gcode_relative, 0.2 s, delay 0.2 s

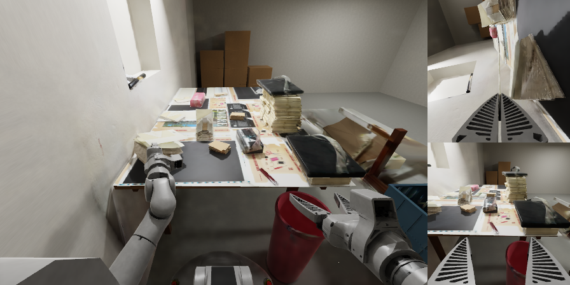R 112 -261 179, 92 0 -38, 0 -100 1, 118. L 451 310 154, 92 36 -11, -17 12 -98, 1. Base. Camera -235 26 576, 86 1 -51, 0 -100 -1

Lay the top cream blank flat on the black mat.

T1 G91 G1 X0.0 Y0.0 Z0.0 A0.0 B0.0 C0.0 S118.3
T2 G91 G1 X-0.6 Y1.0 Z0.4 A-0.1 B0.0 C0.1 S0.0
